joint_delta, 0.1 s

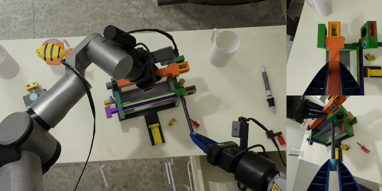R joints -17 -79 63 -125 65 9 77, 304 -116 135, 54 68 -50, 19 -68 -71, 16. L joints -65 31 -48 -64 75 65 127, 496 -2 133, 15 -48 -87, -96 -30 0, 22. Camera 138 31 1125, 28 1 -96, 2 -100 0

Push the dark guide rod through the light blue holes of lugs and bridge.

R494501505502495501496485 L500500500500500500500485
